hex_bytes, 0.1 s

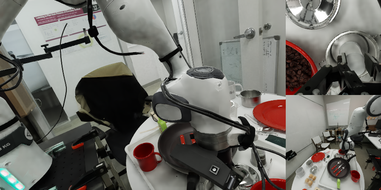R 98 443 318, -1 100 0, -62 0 78, 36. Camera 510, -10 35 93, 96 28 0

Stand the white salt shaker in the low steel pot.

800804801800800800FFE
